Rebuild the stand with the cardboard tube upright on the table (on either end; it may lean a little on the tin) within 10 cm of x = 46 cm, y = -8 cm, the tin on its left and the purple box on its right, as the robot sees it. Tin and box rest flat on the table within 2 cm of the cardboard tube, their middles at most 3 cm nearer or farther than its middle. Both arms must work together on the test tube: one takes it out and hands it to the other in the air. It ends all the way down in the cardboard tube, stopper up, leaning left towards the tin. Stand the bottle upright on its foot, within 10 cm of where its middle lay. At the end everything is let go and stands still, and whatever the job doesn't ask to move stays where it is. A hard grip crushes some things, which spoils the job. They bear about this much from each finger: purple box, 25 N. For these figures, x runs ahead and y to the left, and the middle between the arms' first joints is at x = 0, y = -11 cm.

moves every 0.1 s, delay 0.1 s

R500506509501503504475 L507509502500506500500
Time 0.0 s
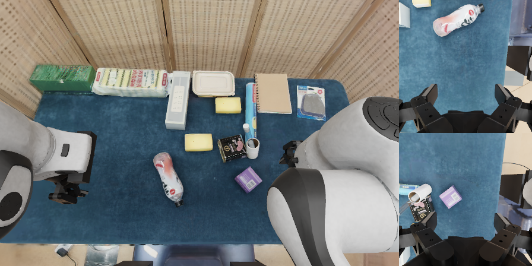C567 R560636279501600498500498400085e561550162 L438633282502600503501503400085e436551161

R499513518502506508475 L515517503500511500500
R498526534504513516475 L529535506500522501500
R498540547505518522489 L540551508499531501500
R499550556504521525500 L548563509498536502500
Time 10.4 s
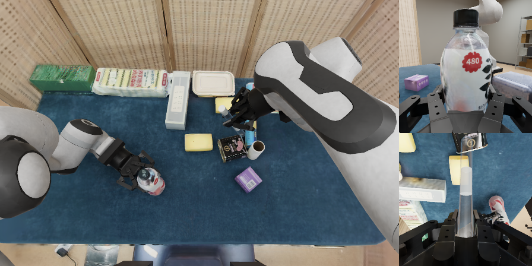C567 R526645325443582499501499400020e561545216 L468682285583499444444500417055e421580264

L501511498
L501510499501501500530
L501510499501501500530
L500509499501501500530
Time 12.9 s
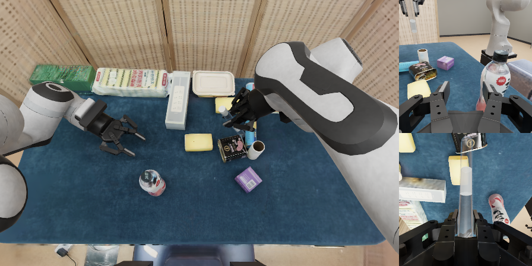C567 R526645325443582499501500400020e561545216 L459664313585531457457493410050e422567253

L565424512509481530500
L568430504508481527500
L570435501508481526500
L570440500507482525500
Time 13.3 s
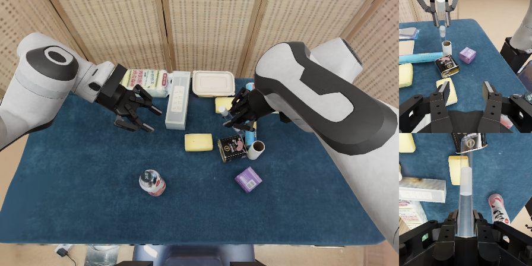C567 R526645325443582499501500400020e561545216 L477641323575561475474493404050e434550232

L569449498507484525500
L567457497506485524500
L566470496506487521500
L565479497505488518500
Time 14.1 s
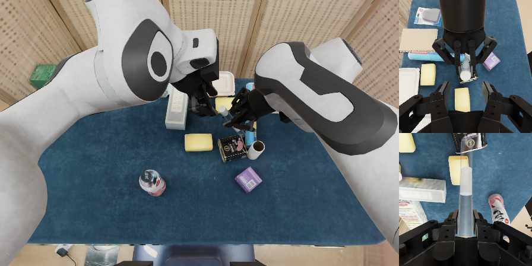C567 R526645325443582499501500400020e561545216 L516620324548587499497501400050e444544214

L501503502499497502500
L500502502499497502500
L500501501499497501500
L501500501499497501500
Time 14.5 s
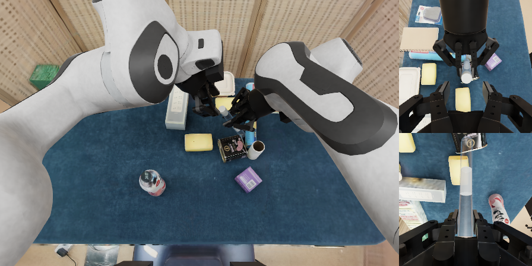C567 R526645325443582499501500400020e561545216 L516621325547588500498501400050e444544215

hold
hold
hold
L502501499
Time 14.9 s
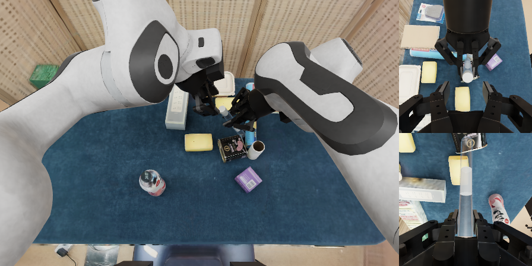C567 R526645325443582499501500400020e561545216 L516621325547588501501500400050e444544215

L502501499
hold
hold
hold
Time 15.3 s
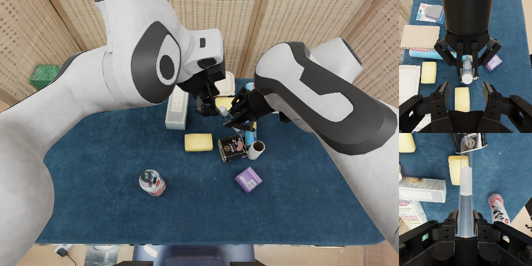C567 R526645325443582499501500400020e561545216 L517621325547589500501500400050e444545215

hold
L502505500
L505509500
L510518499
L515526498499500501500
L517531497
L517534496
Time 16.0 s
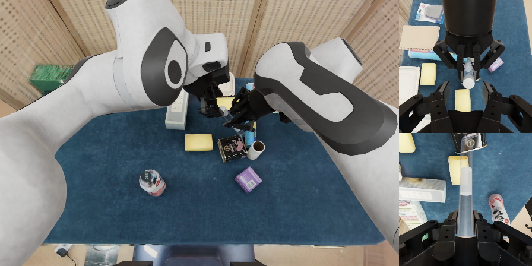C567 R526645325443582499501499400020e561545216 L520625326546589500501500400050e445545217

L513528496500500502500
L508521496
L502512496
L498505496
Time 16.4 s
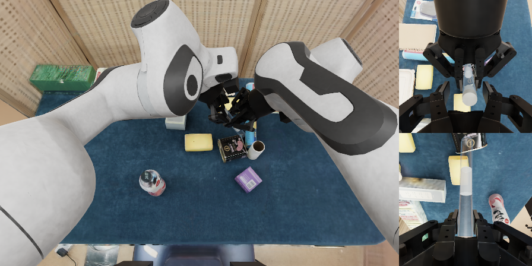C567 R526645325443582499501499400020e561545216 L525633326545589500500500400050e447547221

L496502495500499501460
L496501495500499500460
L496501495500499500460
L496501495500500500466
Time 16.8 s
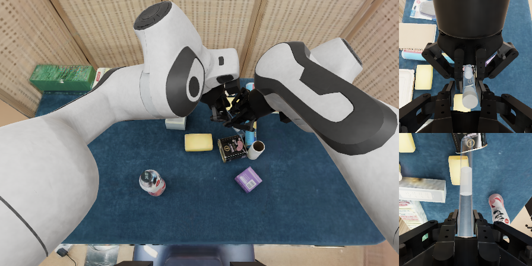C567 R526645325443582500500500400020e561545216 L525634326545589499500499400027e447547222

R498499498 L495500497501499500481
R499498498 L495499498501499500480
R499497498 L496499498501500500480
R499497499 L496499498
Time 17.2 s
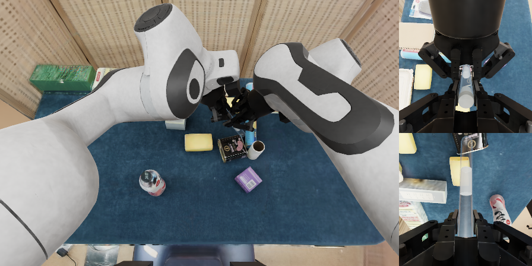C567 R526645325443582500500500400020e561545216 L525634325545589500501499400020e447547221

R500497499 L497499499
R501497500 L498499500
R502497501
R502497501501500500540
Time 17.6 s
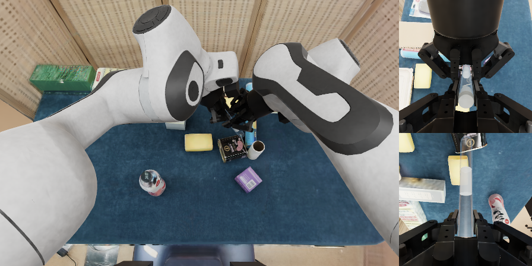C567 R526645325443582499501499400020e561545216 L524634325545590500501500400020e447546220

R502498501501500500540
R502498501501500500540
R502498501501500500540
R500499500500500500530 L503499498
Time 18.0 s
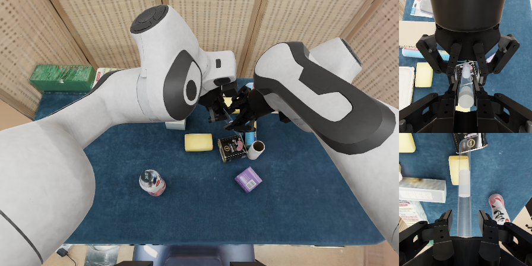C567 R526645325443582499501499400046e561545216 L523634325544590501501500400020e447546220

R499500499500500500518 L505498497
R499501499500500500506 L505498497
L505498497
R499501499 L505498497
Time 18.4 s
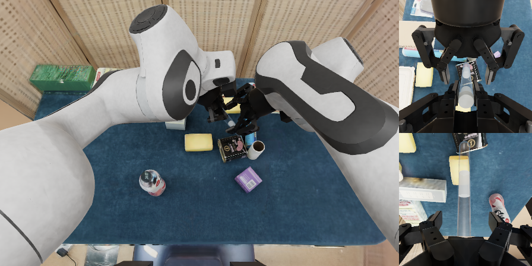C567 R526644325442582499500500400069e561545216 L523634325544590501501500400020e447546220

R499501499 L504498498
L502499499
hold
hold
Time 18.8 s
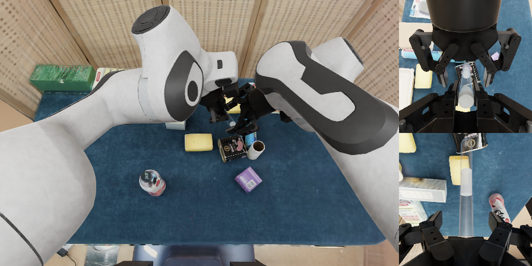C567 R526644325442582499500500400069e561545216 L524634325545589500500501400020e447546220

hold
R505496500 L498500500
R511491500 L497500500
R519488501499504498500 L483501499
R525486503498507497500 L469502497499499501490
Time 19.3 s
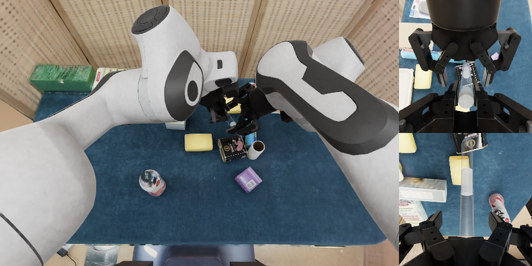C567 R527644325442582500500500400069e561544216 L524634324545589500500500400020e447546220

R525498506495514493466 L444504495500499502490
R523511508493519489466 L425505491500500503490
R517531511490527485467 L412506487501500504490
R512547513489532483481 L407506484501500504490
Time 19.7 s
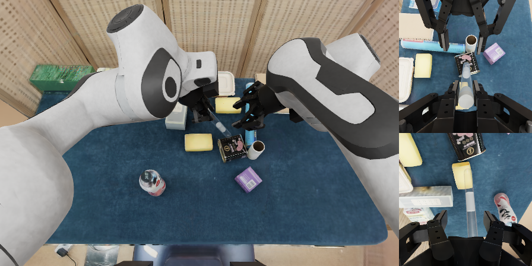C567 R533642328445584505485496401048e562544214 L510635325543590499501499400020e444545217

R506559515487535481500 L407506482501500504490
R503566517487536481500 L408507482501500504490
R503568520487537481500 L411508483501500504490
R504568522487538481500 L413508484501500505490
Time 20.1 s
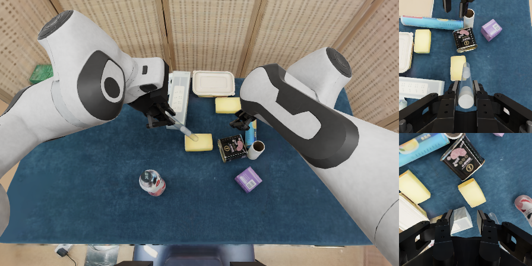C567 R535656330462592510449489415036e559545218 L483636321542591500501499400020e440543209

R505567523487538481500 L429508486501501506490
R504565525488538481500 L446507489500501506490
R504561528488537481500 L469505492500502505490
R504559531489536482500 L484504494500502504490
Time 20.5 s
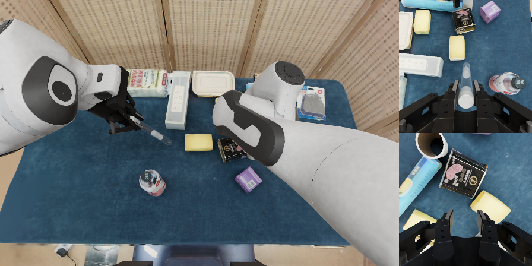C567 R535674333482598507418489443036e553550230 L463638318541591501503500400020e437542204

R505549530492528484500 L492503496500502504490
R506540526494521487500 L493503496500502504490
R506525520496511491500 L493503497500502504490
R506513515498506494500 L493503497500502504490
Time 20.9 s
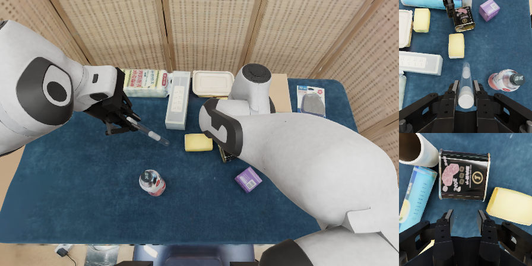C567 R535688338495600501405496470036e546557240 L461638318540592500502499400020e437542204

R506505512499502495500 L494502497500501503490
R505501509499501496500 L496501498
R504502507499500496500 L498500498
R503503506499500496500
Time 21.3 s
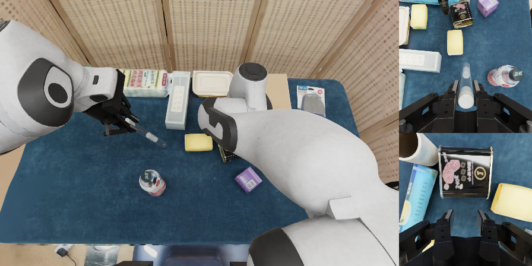C567 R535689339497600501404498474036e544559243 L460639317538593500501499400020e437542203

R502504506499500497500
R501505505
R501504504
R501503502
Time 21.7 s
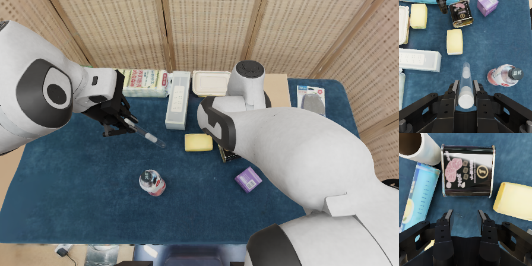C567 R536690341500600500403500474036e544560244 L460638317538593500501500400020e437542203

hold
hold
R500498499
R500498499
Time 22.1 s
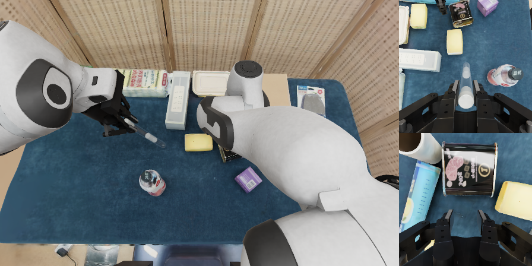C567 R536691341501600500403500474036e543561245 L460638317538593500501500400020e437542203

R500498499
R500498498
R500498498
R500498498
R500498498
R500498498
R500505498
R500512498
R501525498
R502539499
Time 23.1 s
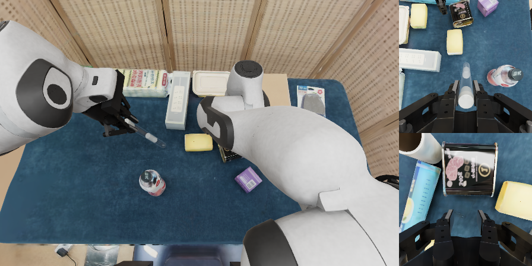C567 R536691341501600499403500474036e543561245 L460638317538593500501499400020e437542203

R502547499
R501551499
R500541494
R499528490502499503500
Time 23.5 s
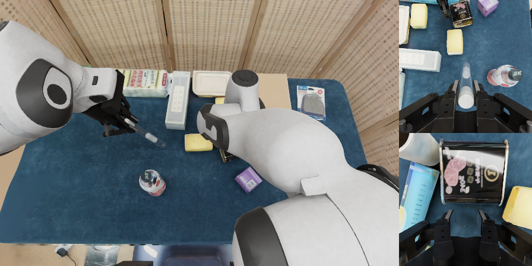C567 R538701340503600498403502474036e542565249 L460638317538593500501500400020e437542203

R496515484502495504500
R492507478502491504500
R490503473501489504500
R488501467501488504500
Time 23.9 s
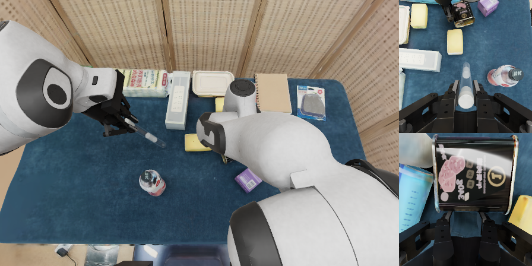C567 R537706337503600499405503469036e541566250 L460638317538593500501500400020e437542203

R488500465501488504500
R488499465501488503500
R490499470501490502500
R492498476501492502500
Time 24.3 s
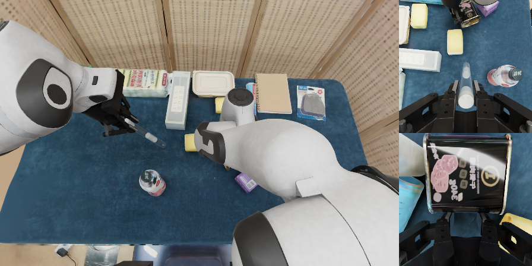C567 R534707330502600499409501460036e541564248 L460638317538593500501500400020e437542203

R495499483501494502500
R497499488501496501500
R499499491501497501500
R500500493501497501500
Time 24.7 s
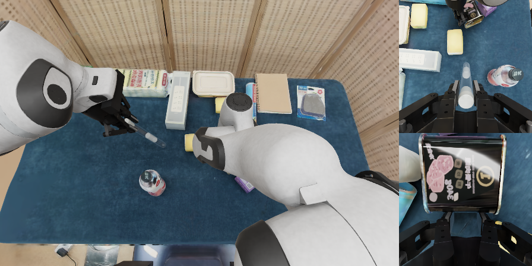C567 R533706327501600499410500456036e542562246 L460638317538593500501500400020e437542203

R499495496501497501500
R499490499
R501475503501494501500
R503461506501490501500
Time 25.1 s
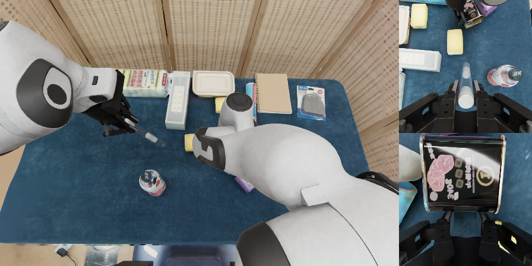C567 R532705327501600499411500455036e542561245 L460638317538593500501500400020e437542203

R509445504500481501500
R515433501500474501500
R526437496500466501534
R534446491500461501534
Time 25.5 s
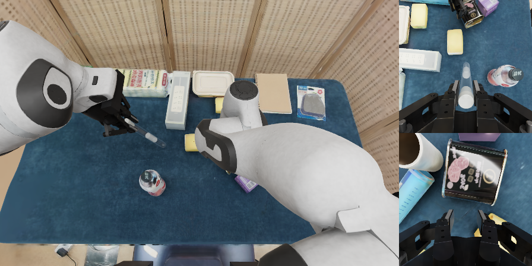C567 R534692329501600500421500438036e546556239 L460638317538593500501500400020e437542203

R545466483500455501534
R551483478500452500522
R553495475500450500511
R552499475499451500500
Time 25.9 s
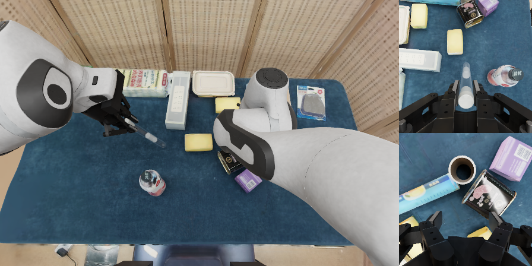C567 R547680326500600500456500410070e554550230 L460638317538593500501500400020e437542203

R540499480500460500500
R529498486501470500500
R515498492502482501500
R505498496502490501500
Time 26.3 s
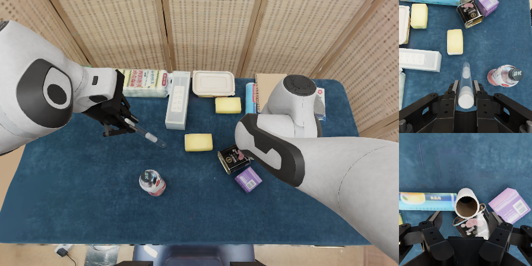C567 R560680320500600498494498400070e559548226 L460638317538593500501500400020e437542203

R501499498502495500500
R499499500502497500500
R499499500502498500500
hold
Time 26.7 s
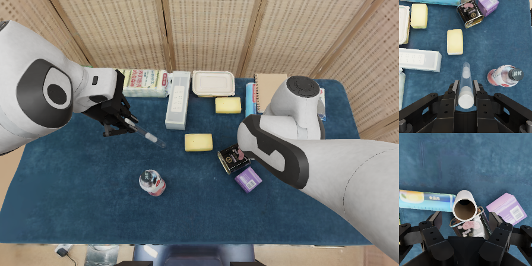C567 R561680320500600498499498400070e559548225 L460638317538593500501500400020e437542203

hold
hold
hold
hold
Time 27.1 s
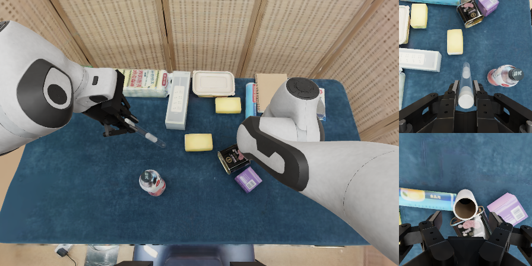C567 R560680320500600500500500400070e559547225 L460639317538593500501500400020e437542203

hold
hold
hold
hold
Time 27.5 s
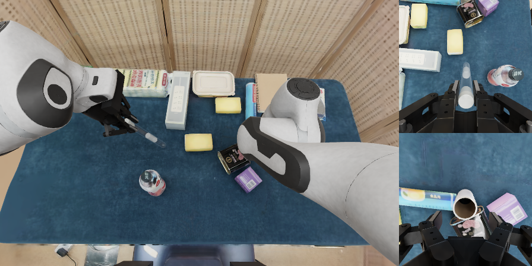C567 R560679320500600500500500400070e559547224 L460639317538593500501500400020e437542203

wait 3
R500507501
R501513500
R501524500
R501535501
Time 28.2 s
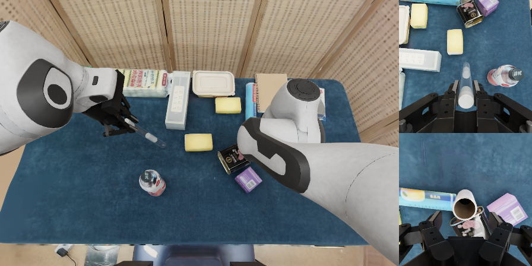C567 R561680319500600500501500400070e559547225 L460639317538593500501500400020e437542203

R501543502
R500547503499500501500
R499541504
R498533505
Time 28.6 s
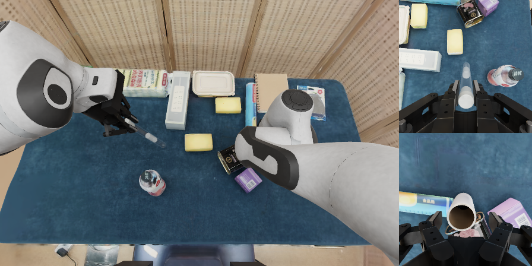C567 R561689318501600501502501400070e558549230 L460639317538593500501500400020e437542203

R498521505
R497512506
R497506507500502502460
R497504507500502502460
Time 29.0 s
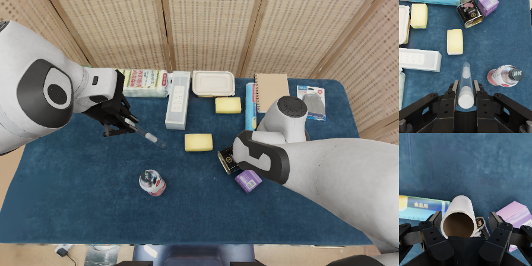C567 R562695318502600500503500400070e557552234 L460639317538593500501500400020e437542203

R497505507500502502460
R498505507500501501460
R499505506500501501460
R499505505500500500460
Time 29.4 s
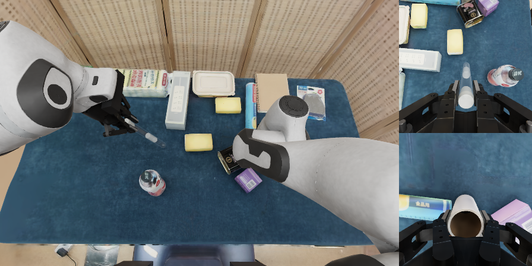C567 R561694318500600501501501400043e557552234 L460639317538593500501500400020e437542203

R499505504500500500460
R500505503
R500505503
R500505502
R500505502
R497501502
R495496502
R487493501
R479490500
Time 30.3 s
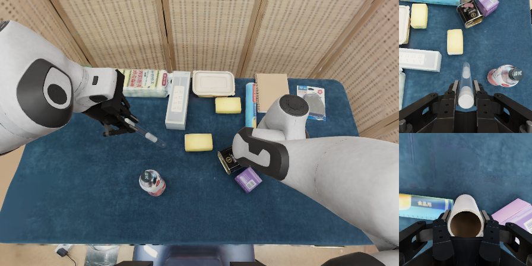C567 R560694319499600501501501400043e557552235 L460638317538593500501500400020e437542203

R473491494
R469492488
R470493480
R472493474
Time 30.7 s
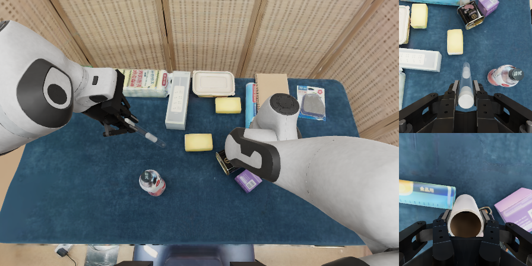C567 R553694320499600502502502400043e555552234 L460638317538593500501500400020e437542203

R474493467
R476491463
R476490460
R475490459
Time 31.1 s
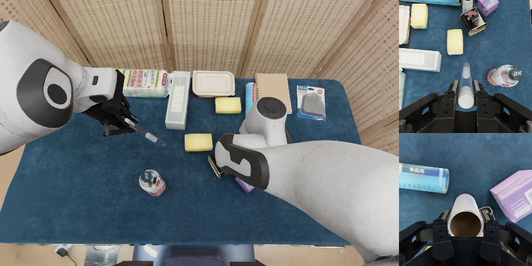C567 R546694316498600500502500400043e554551233 L460638317538593500501500400020e437542203

R474490463
R474490467
R479491473
R485491478
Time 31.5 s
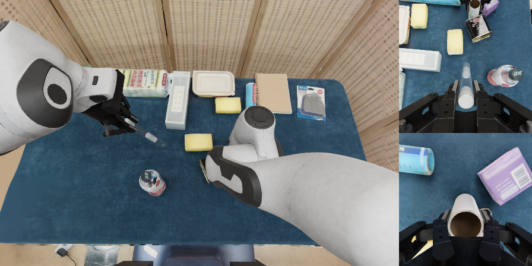C567 R537694309498600500501500400043e552550229 L460638317538593500501500400020e437542203

R493491483
R499490486
R501490487
R502490487
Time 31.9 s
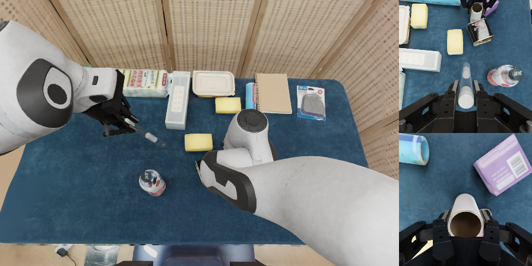C567 R534694308498600499502499400043e552549228 L460638317538593500501500400020e437542203

R502490487
R502490487
R502490488
R501491492
R501493496
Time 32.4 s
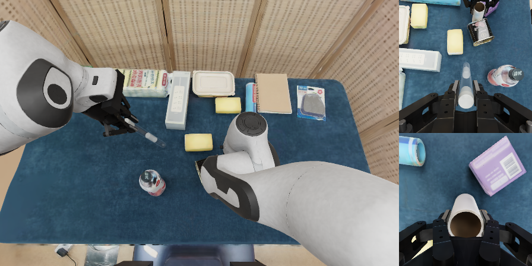C567 R534693305500600500501500400043e552548226 L460638317538593500501500400020e437542203

R501497500
R501500502
R501502504
R501503504
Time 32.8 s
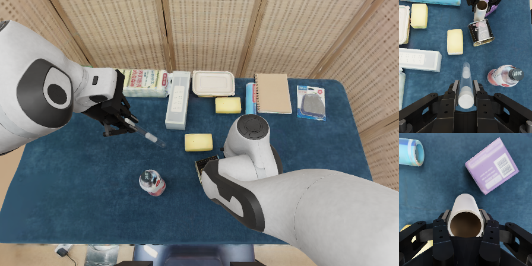C567 R534691304499600501501501400043e554547223 L460638317538593500501500400020e437542203

R501503504
R501503504
R500503503
R500503503
